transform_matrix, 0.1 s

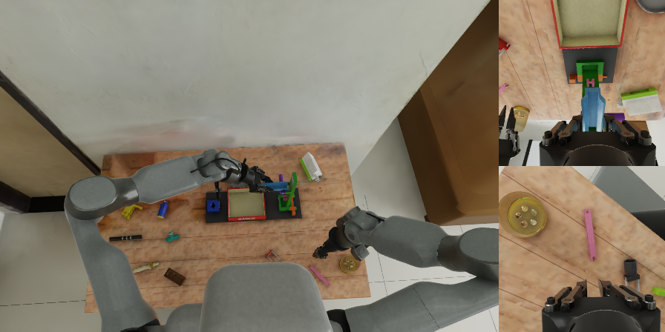R 265 -274 85, -5 25 -97, -56 79 24, 20. L 492 -121 198, 2 -67 -74, 100 2 0, 30. Camera 48 -18 1272, 44 -2 -90, -4 -100 0
right matrix: -0.825 -0.563 -0.049 0.265 -0.556 0.792 0.254 -0.274 -0.104 0.237 -0.966 0.085; gripper: 0.020
left matrix: -0.012 1.000 0.016 0.492 0.742 0.020 -0.670 -0.121 -0.670 0.004 -0.742 0.198; gripper: 0.030

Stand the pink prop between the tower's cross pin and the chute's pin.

right matrix: -0.794 -0.607 -0.042 0.246 -0.605 0.780 0.158 -0.278 -0.063 0.151 -0.987 0.079
left matrix: -0.013 1.000 0.016 0.492 0.742 0.020 -0.670 -0.121 -0.670 0.003 -0.743 0.198; gripper: 0.000
